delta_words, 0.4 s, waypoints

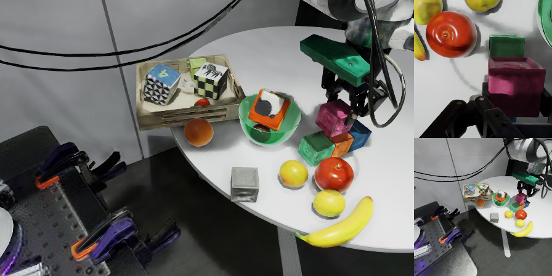R 283 388 467, 0 100 0, -40 1 91, 50. Camera 519, -1 70 71, 100 1 0

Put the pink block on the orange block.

R right 6 down 9 away 6 tipaway 0 close 39
